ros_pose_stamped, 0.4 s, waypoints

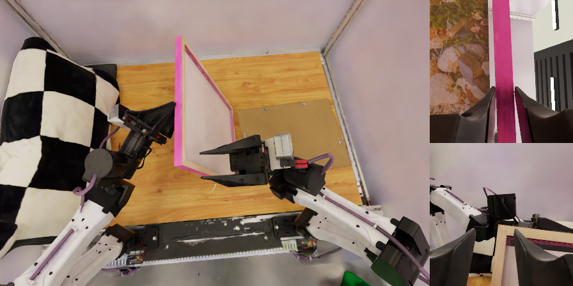R 155 1 419, -6 82 57, 99 -1 12, 44. L 303 74 394, 80 -57 21, 1 35 94, 21. Camera 59 -8 844, 32 -2 -95, -8 -100 -1
right_pose: {position: {x: 0.1555, y: 0.0008, z: 0.4193}, orientation: {x: -0.293, y: -0.362, z: -0.649, w: 0.602}}
right_gripper: {position: 0.0437}
left_pose: {position: {x: 0.3032, y: 0.0740, z: 0.3939}, orientation: {x: 0.510, y: 0.369, z: 0.250, w: 0.735}}
left_gripper: {position: 0.0208}

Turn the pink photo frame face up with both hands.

right_pose: {position: {x: 0.2136, y: -0.0242, z: 0.3493}, orientation: {x: -0.447, y: -0.368, z: -0.594, w: 0.559}}
right_gripper: {position: 0.0568}
left_pose: {position: {x: 0.3115, y: 0.0532, z: 0.4189}, orientation: {x: 0.506, y: 0.371, z: 0.265, w: 0.732}}
left_gripper: {position: 0.0000}
